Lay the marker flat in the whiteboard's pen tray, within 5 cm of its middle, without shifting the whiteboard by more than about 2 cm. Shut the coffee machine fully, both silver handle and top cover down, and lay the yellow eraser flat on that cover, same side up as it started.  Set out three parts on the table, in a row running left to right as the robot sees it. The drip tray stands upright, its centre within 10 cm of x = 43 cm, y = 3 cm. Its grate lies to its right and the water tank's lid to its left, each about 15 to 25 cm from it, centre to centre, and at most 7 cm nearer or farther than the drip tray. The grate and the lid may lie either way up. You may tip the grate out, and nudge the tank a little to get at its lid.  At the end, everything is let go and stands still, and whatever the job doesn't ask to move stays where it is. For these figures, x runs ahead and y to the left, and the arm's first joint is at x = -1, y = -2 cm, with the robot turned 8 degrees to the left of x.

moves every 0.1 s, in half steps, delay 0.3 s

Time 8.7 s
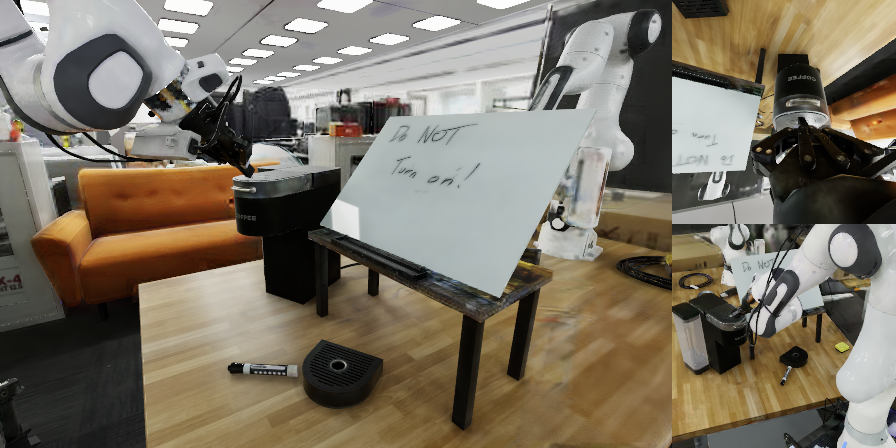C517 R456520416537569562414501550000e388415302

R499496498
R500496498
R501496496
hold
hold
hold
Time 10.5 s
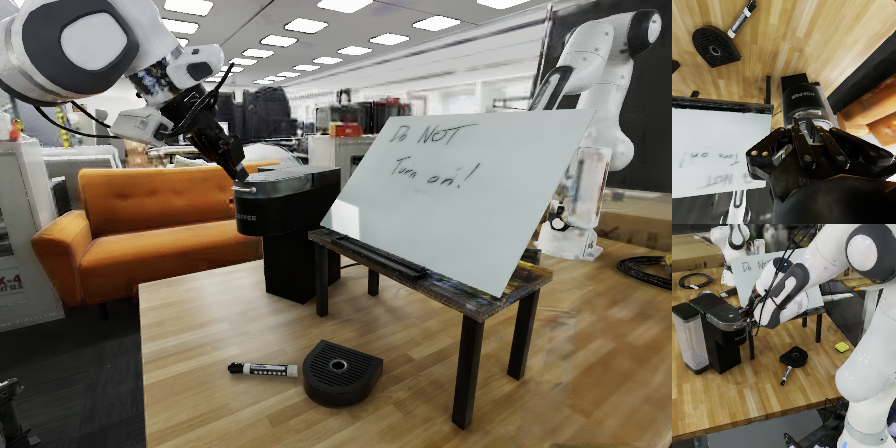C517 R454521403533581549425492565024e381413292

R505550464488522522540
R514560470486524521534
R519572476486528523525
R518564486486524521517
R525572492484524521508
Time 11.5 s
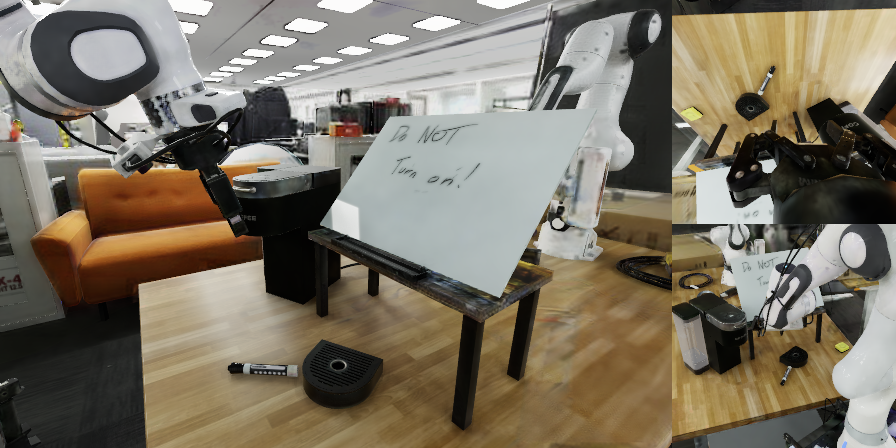C517 R458541384523594524453489588088e384413295

R532582502481524518500
R533588498479528517500
R531578500481524516500
R530586497480526515500
R529592493478528515500
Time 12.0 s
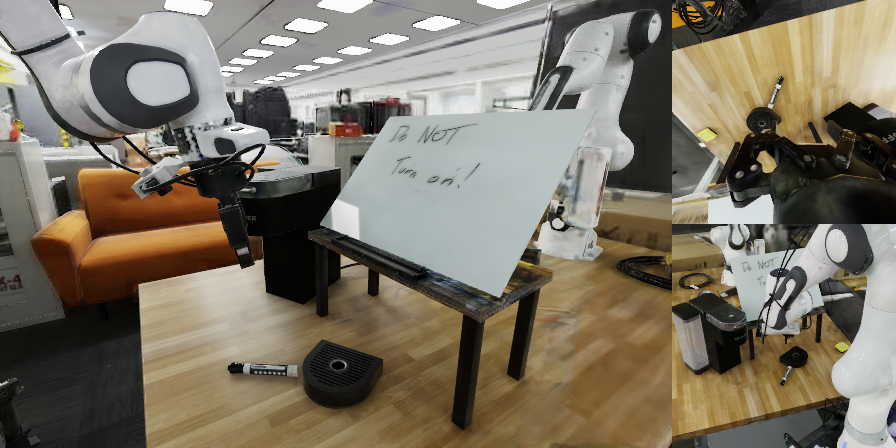C517 R462553380516598511468495595088e395416303

R523578498480522513500
R521578499479522511500
R516574500479522511500
R512568501479520509500
R511558505483516508500
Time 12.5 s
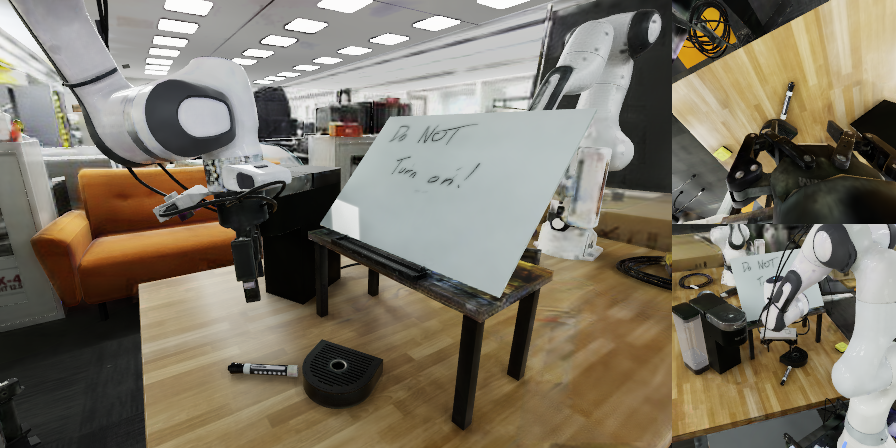C517 R466566375509600497484504599088e405422311

R509552506484514506500
R507544506484512504500
R504540507486512505500
R502536507487510503500
R502534507487510503500
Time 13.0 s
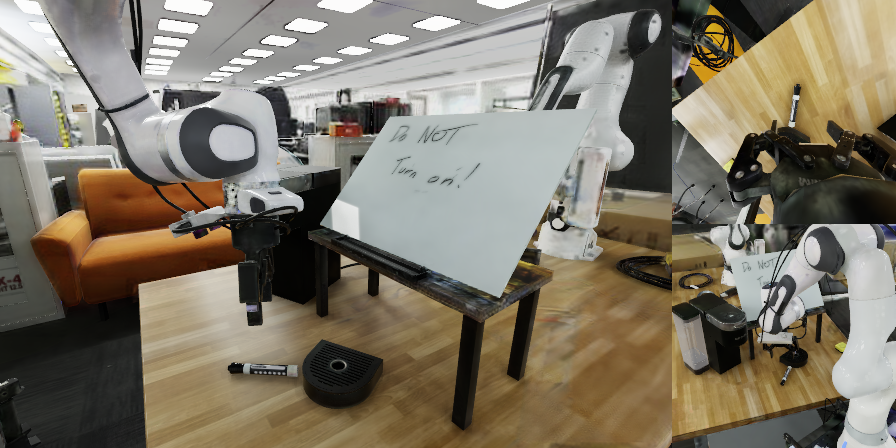C517 R468576372503599486497514599088e412428318

R502532507487508503500
R502532507489508503500
R502530509489506503500
R502524509491504502500
R501520511493502502500
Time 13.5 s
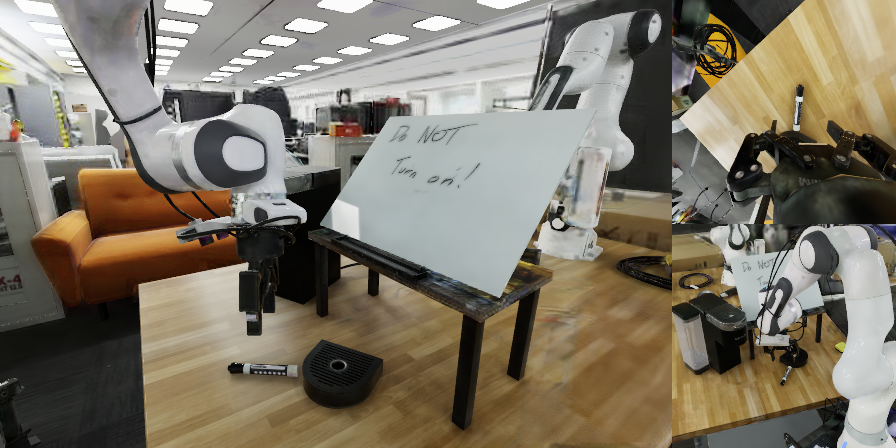C517 R468580371500598481503519598088e414430321

R499516512
R499514510
R498512510
R498512510
R497512512
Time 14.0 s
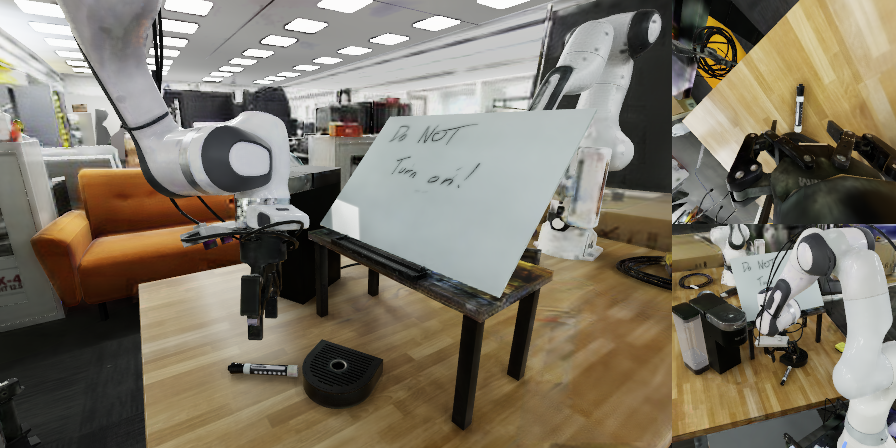C517 R469581371499598479505521598088e415432323

R498510510
R499506506
hold
hold
R498496500
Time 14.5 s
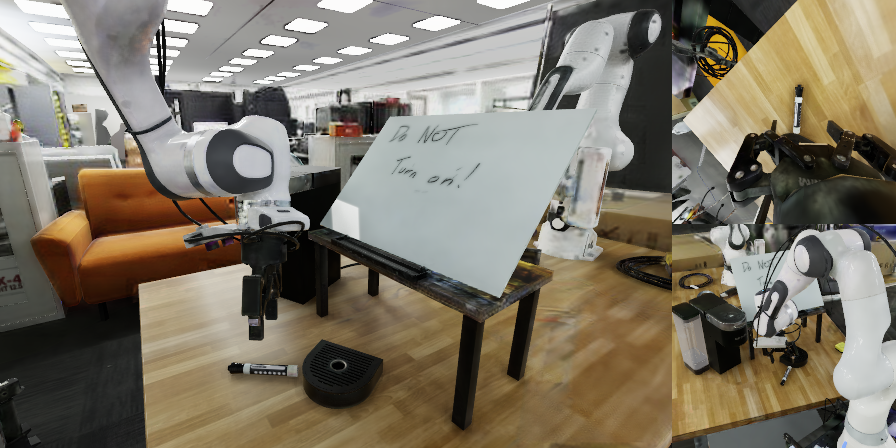C517 R469583372499597477504523597088e416433325

R496496499
R496496499
R496496499
R496496499
R496496499
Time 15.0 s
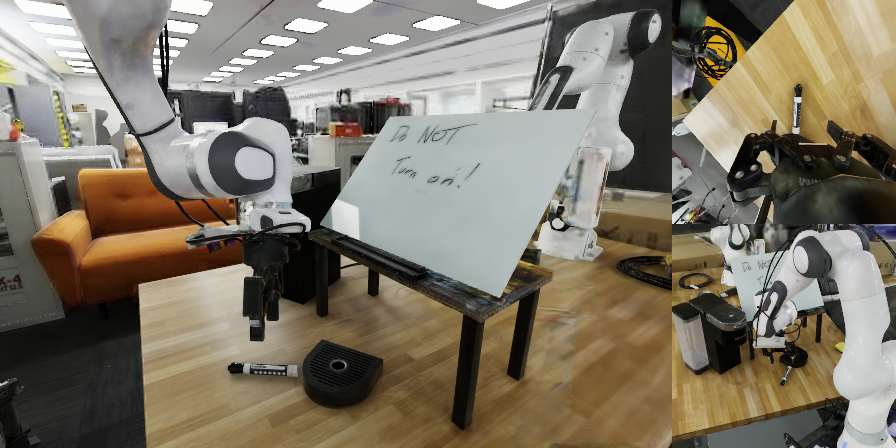C517 R469583372499597477505523597088e416434325

R496496499
R496496499
R494526492500498500460
R493556488500500500460
R491568485502500500460
R497578487502500499470
R503578488503500497479
R508566494503500497488
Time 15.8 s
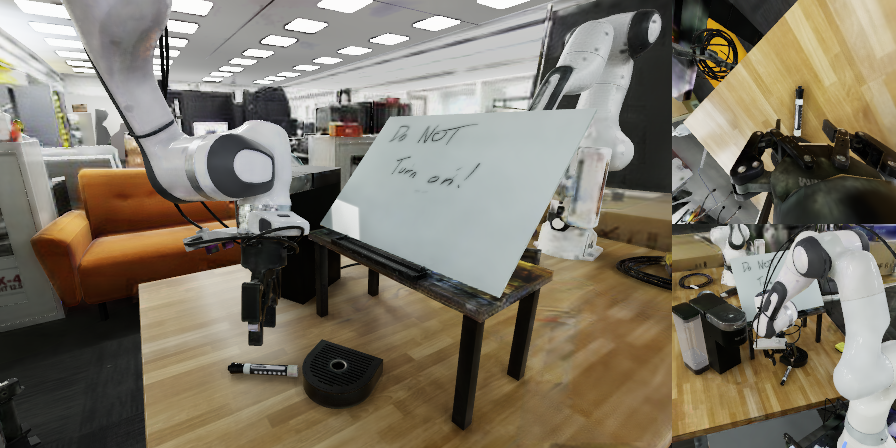C517 R468585371498597476505524597071e416435326

R509552498
R512536503
R513524507503500495500
R515516508503500495460
R514514510503498495460
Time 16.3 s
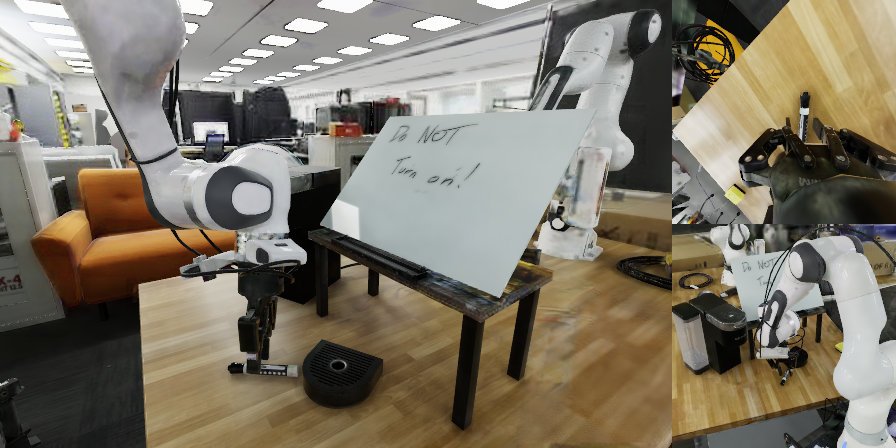C517 R466595368496597476505524597045e420439329

R514514510503498495460
R515514508503498495466
R511514505501500494475
R510512502501500496484
R508512502501500496486
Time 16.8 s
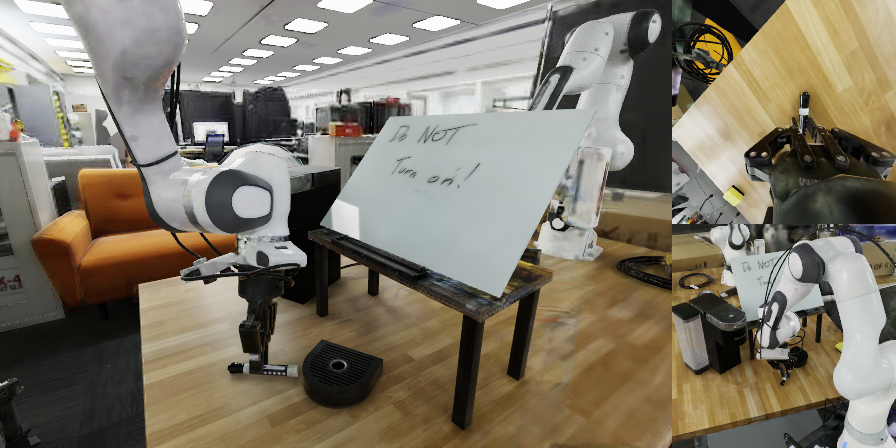C517 R466596369497597477505523597015e420440329

R506512501500500498486
R504512499500500498486
R502512499
R502512499
R502512499
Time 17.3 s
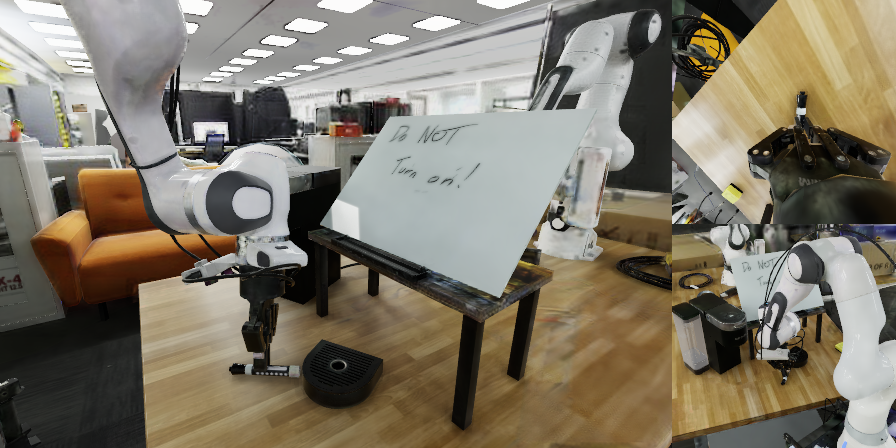C517 R467596369498597477505523597014e420440330

R502512499
R502482499
R502452499
R500452498
R499454498
R491460494
R488466491
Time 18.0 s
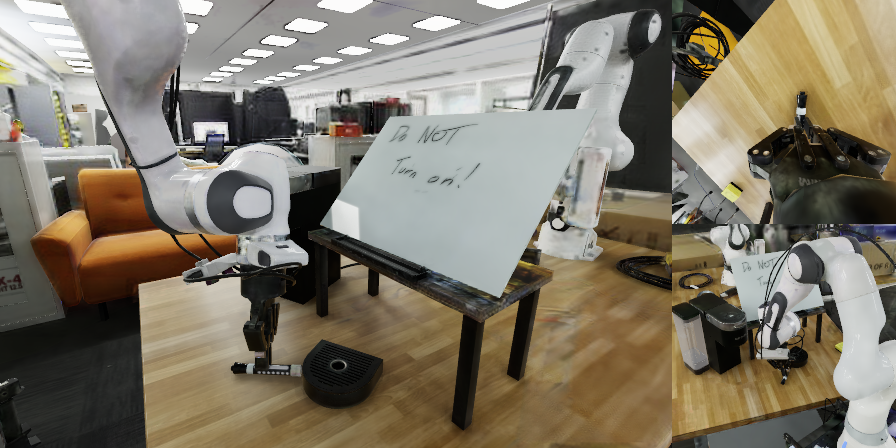C517 R468596370499597478505522597014e420440330

R486470488
R486470488
R485472488
R486478488
R487486493
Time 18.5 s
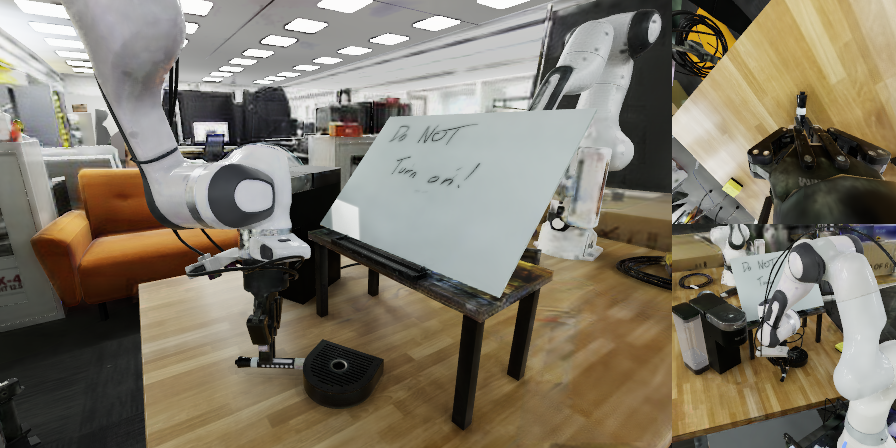C517 R469594371500598479505521598013e419439329

R490494498
R494502500
R497506503
R499506504
R501506504
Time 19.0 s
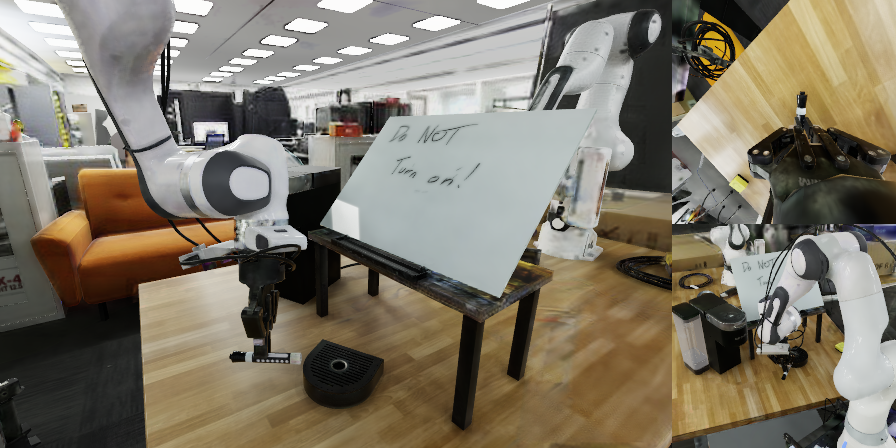C517 R468589369500597477505523597013e417436327

R503506503
R503506503
R503506503
R503506503
R503506503
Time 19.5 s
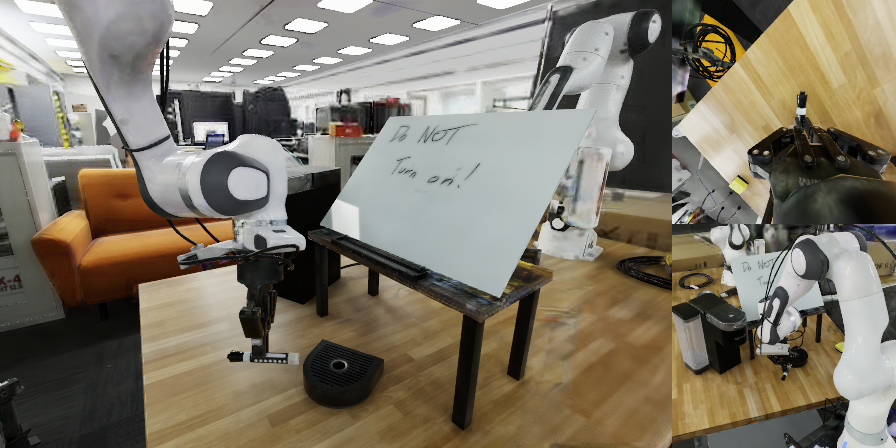C517 R467590369499597477505523597013e417436327

R505506503
R505504503
R505502503
R505502503
R503500503
hold
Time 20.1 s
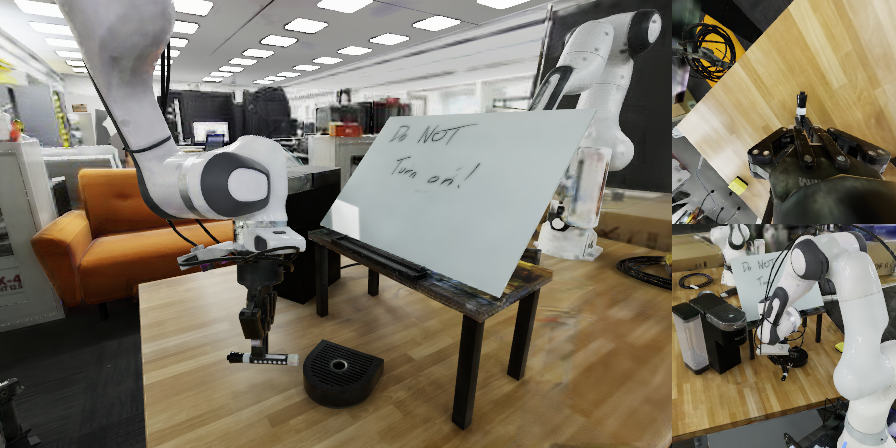C517 R467590369499597477505523597013e417436327

hold
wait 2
R508474502505514497490
R516448504508526492490
R533420508514538487490
R545398509515544483490
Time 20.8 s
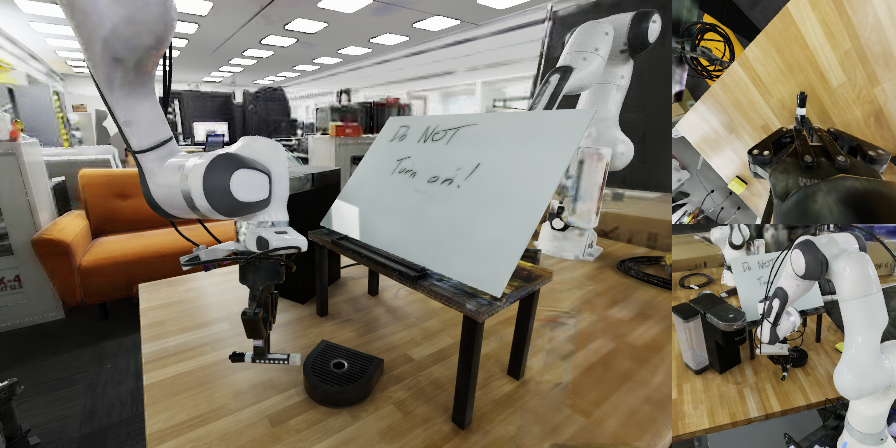C517 R468590369498597478506522597013e417436326

R557382510517548484490
R563376510517550484490
R570376508516548486490
R573376506513548489490
R575378507513546491490
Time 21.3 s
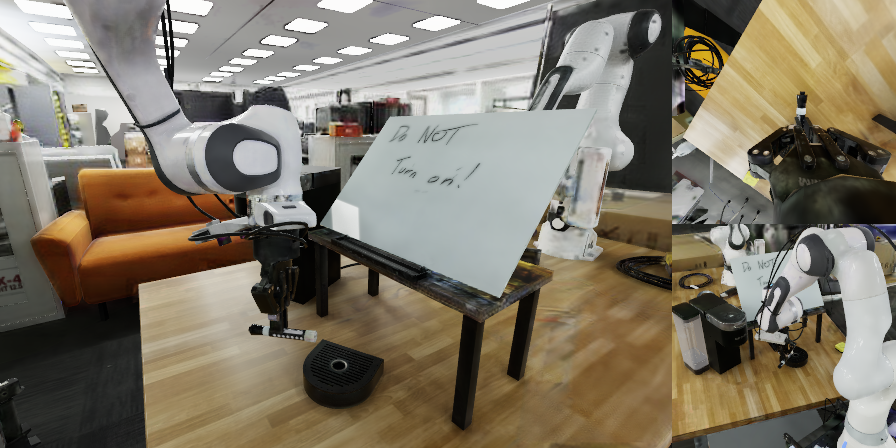C517 R476578373501599487527512595013e415431322

R576380509512546493490
R578382510512544495490
R578384510512542495490
R582388511513542497490
R586392512513544497490
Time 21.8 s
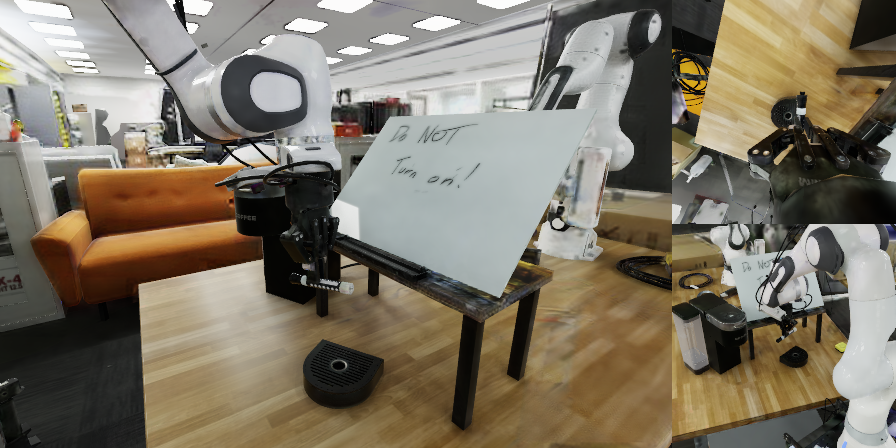C517 R493556376506600497552499586013e411426315

R568426509511538499490
R548458506508532500490
R528488505506526501490
R519504505504522501490
R517510506502520500490
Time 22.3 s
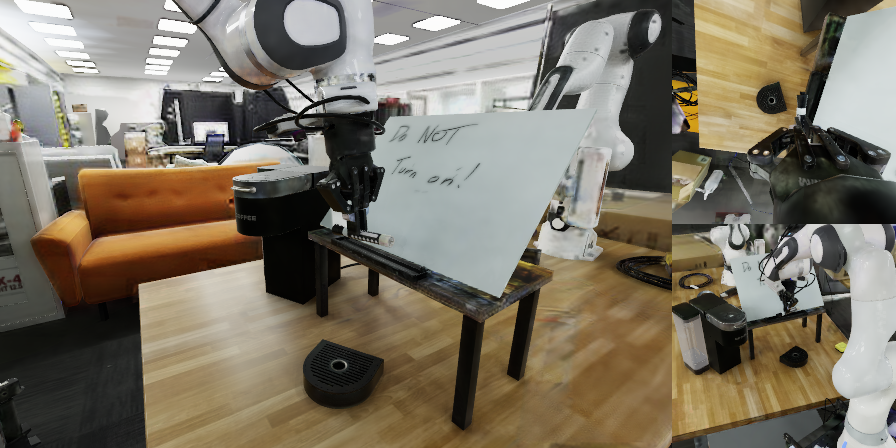C517 R509537378510599506569489572013e412425313

R521508507502518500490
R523504508504518499490
R521502505502516499490
R516502502502514499490
R512500503500510498490
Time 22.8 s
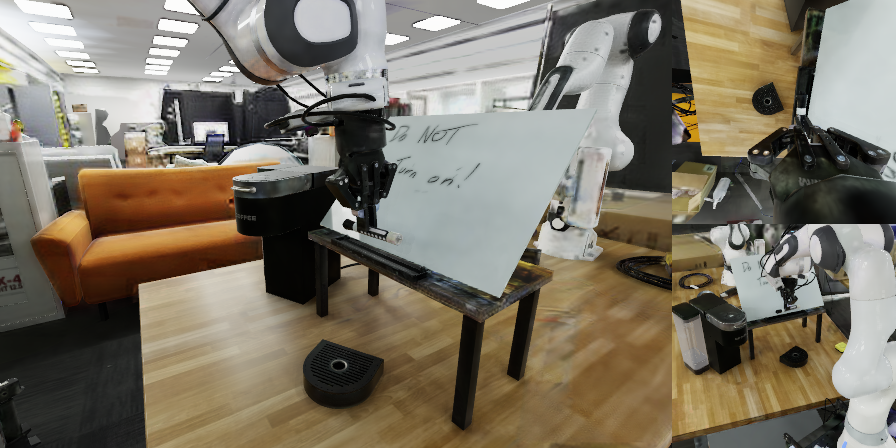C517 R512537379510599508575488565013e413426313

R508500502500508498490
R507500504500508498490
R506500501500508498490
R506502501500506498490
R504502501
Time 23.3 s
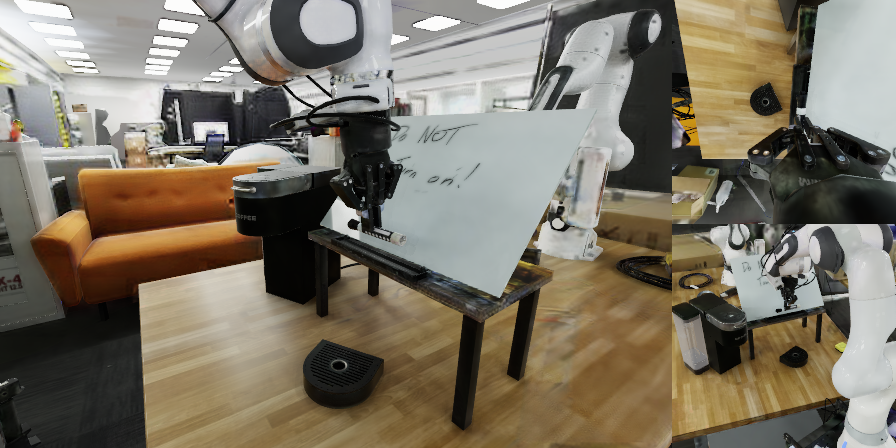C517 R514537379510599509577487562013e414427314

hold
hold
hold
hold
hold
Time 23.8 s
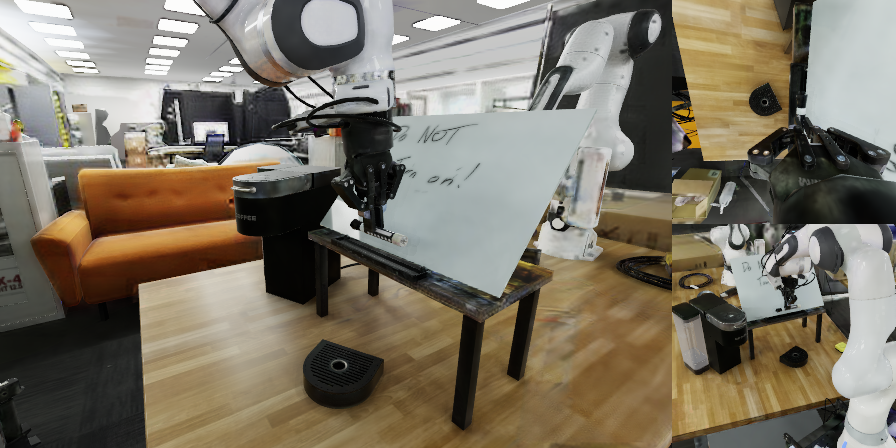C517 R514537379510599509579486559013e414427314

hold
hold
hold
R502514500
R503526503
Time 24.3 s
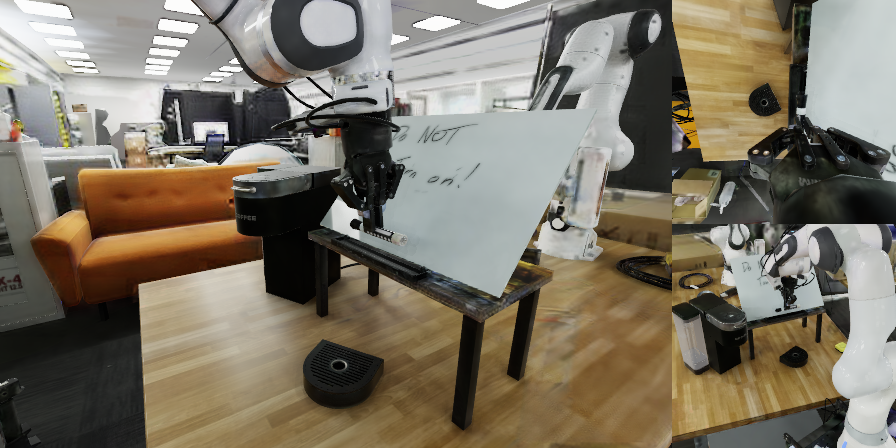C517 R514537380511599509579486560013e414427314

R505534503
R505536505
R503530505
R503524505
R503520505
R501516504
R501516504
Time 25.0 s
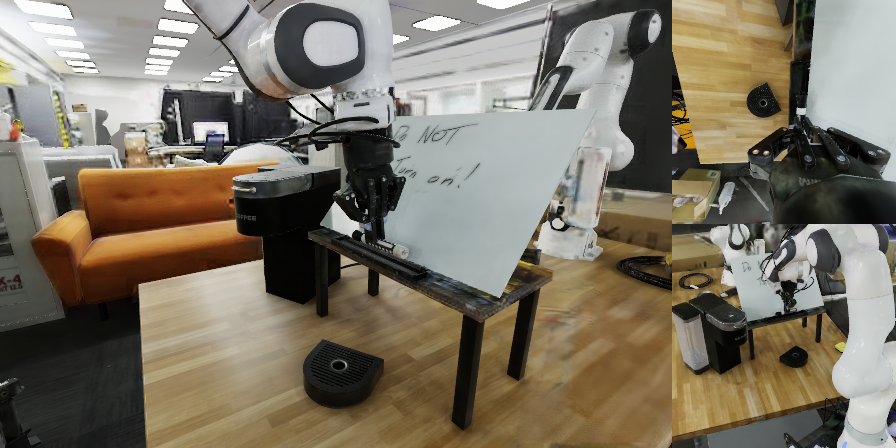C517 R515543380511599508579486560013e416429316

R499516504
R499512504
R499508504
R499504504501498502515
R497500503501498502515
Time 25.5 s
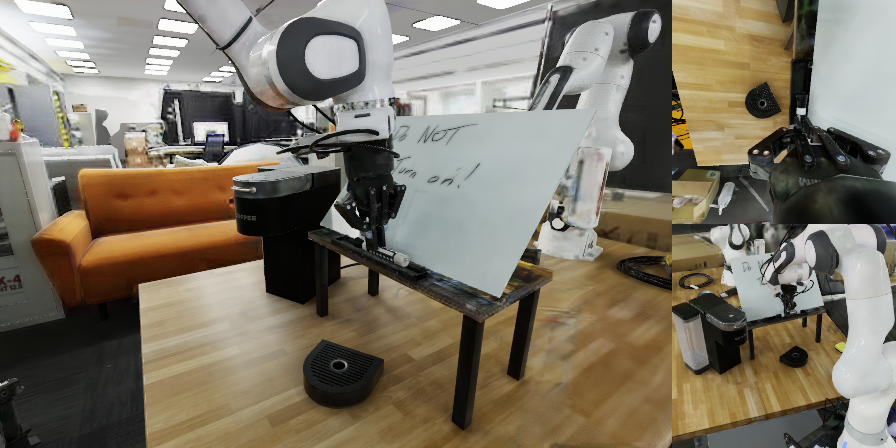C517 R516546380511599508579486560013e417430317

R497500503501498502515
R497500503501498502508
hold
hold
hold
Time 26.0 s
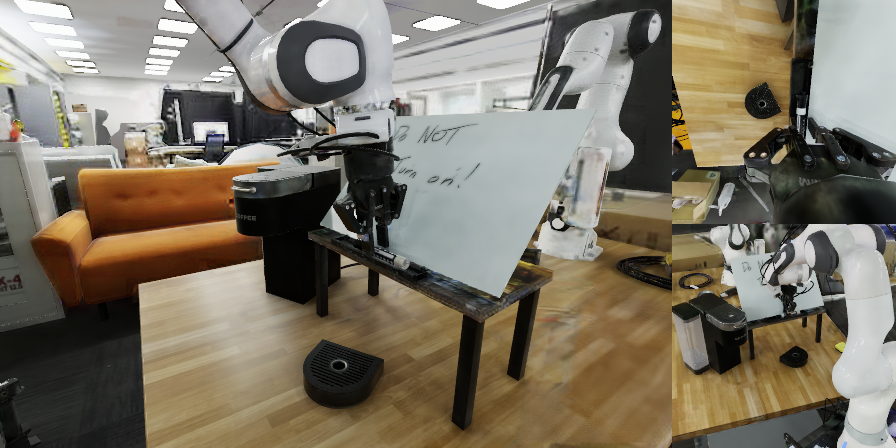C517 R516546380511599508579486559028e417430317

hold
hold
hold
hold
hold
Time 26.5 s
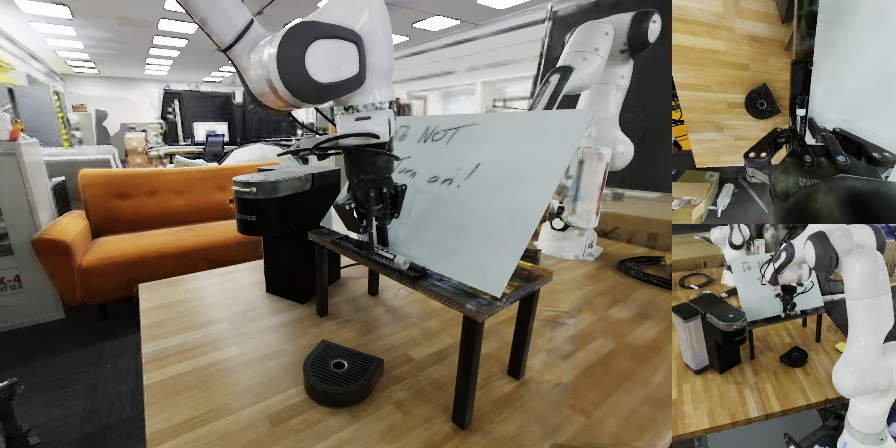C517 R516546381511599509579486560028e418430317

hold
hold
hold
hold
hold
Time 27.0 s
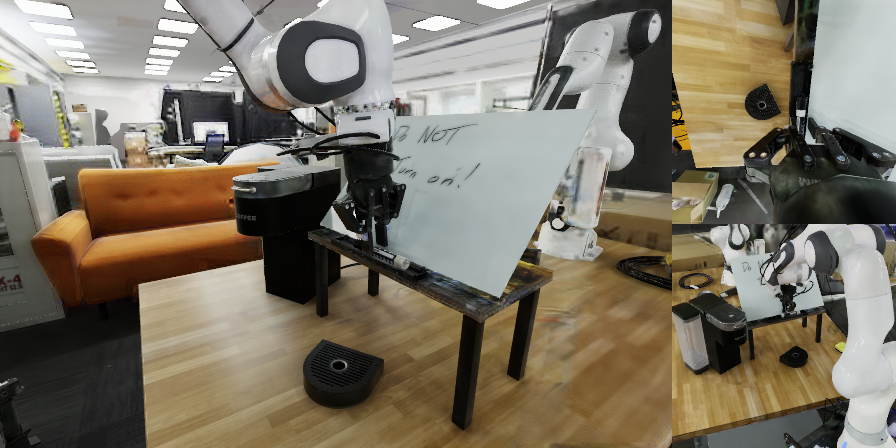C517 R515546381510599509579486560028e417430317

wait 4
R490464483
R477428467498498500500
R477430438496496501540
R477444412494494500540
R477470389492492500540
R481502382492492500540
R483522382492494500540
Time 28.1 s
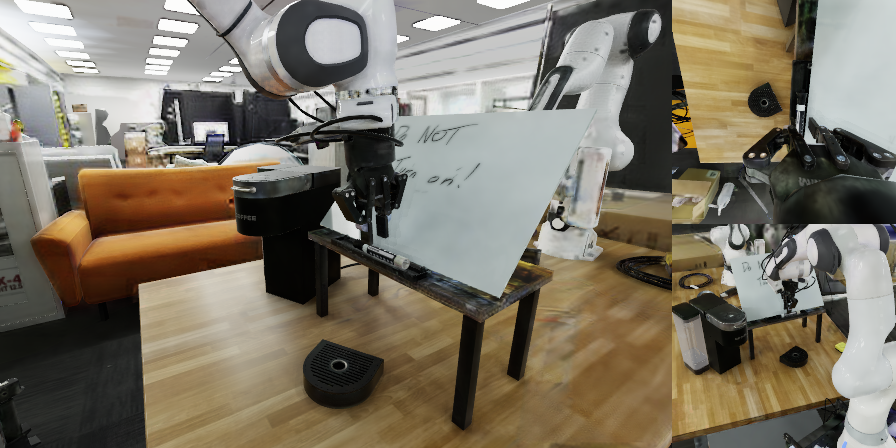C517 R515541378509599509578488561034e416428315

R486530387492494500531
R487520420495496497523
R492520426495494495514
R496524425497494495506
R499530415497494495500
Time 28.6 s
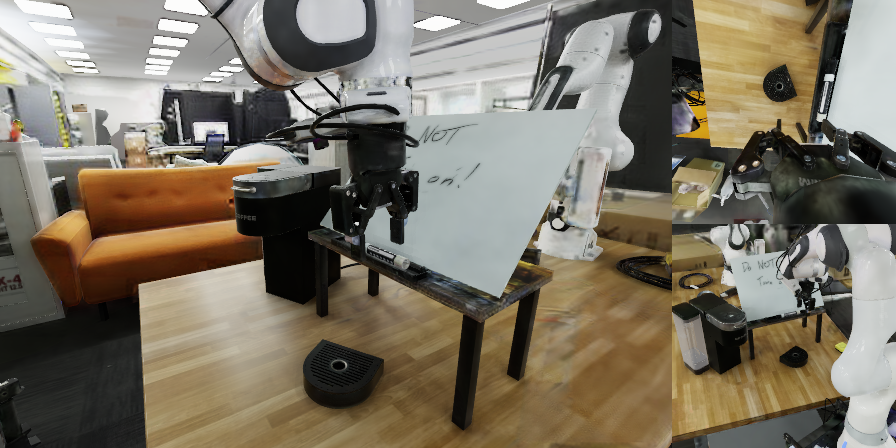C517 R514542359505600505577493564078e414425309

R499522430498496493500
R501526430498496493500
R503532431498496493500
R505540423497494495500
R506534437499496496500
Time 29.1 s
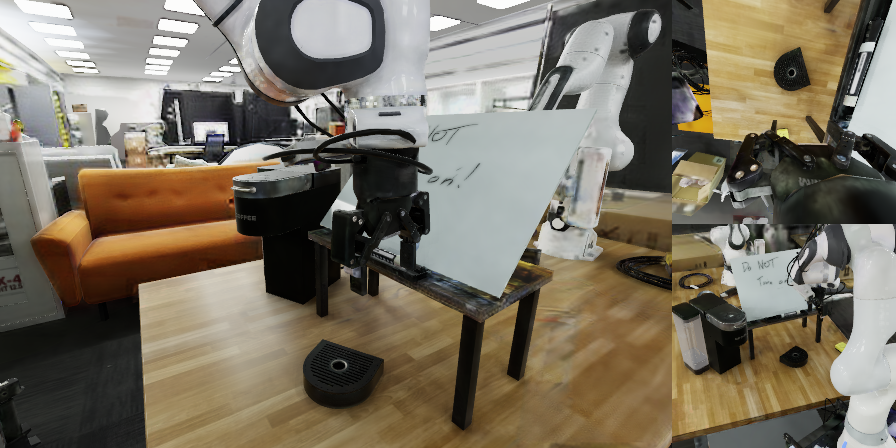C517 R515548345504600503575495566088e416425306

R512540437
R518546438499496496500
R522552431
R518542447
R524546446501496496500
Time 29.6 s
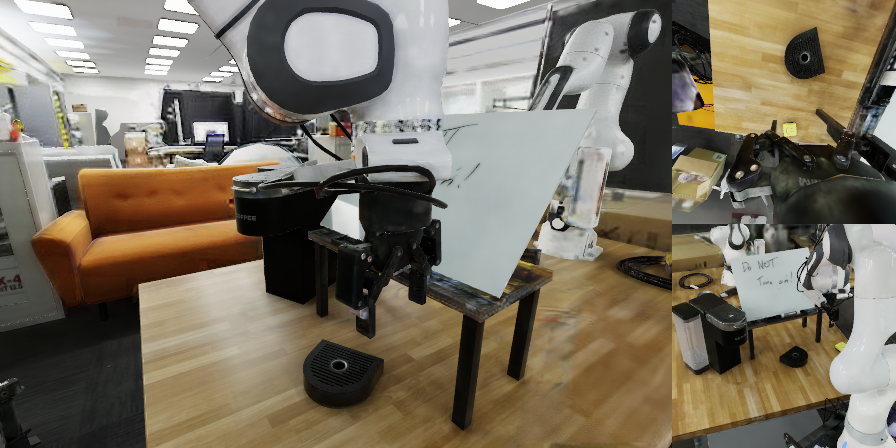C517 R517555333503600501573497568088e418426304

R532548448501496496500
R542554442500494498500
R538542456
R551546463
R561552472499496496500
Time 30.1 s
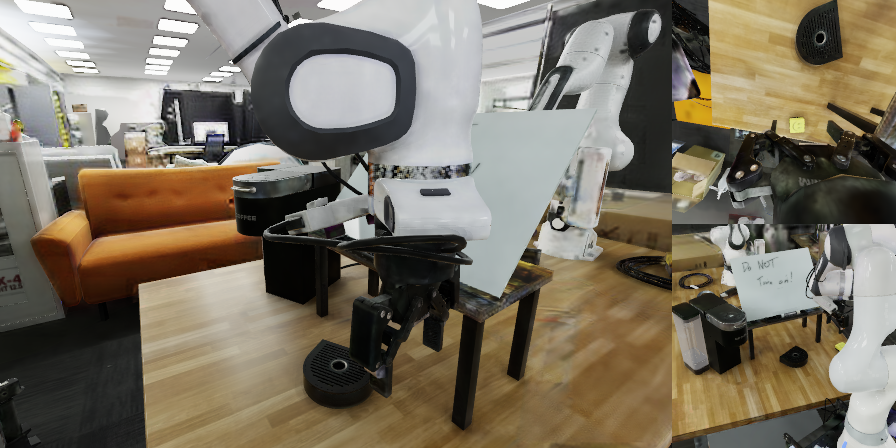C517 R520564322501600501571498570088e424430304

R566554476499494498500
R559548480499494498500
R551548486
R543542494500496498500
R537538499
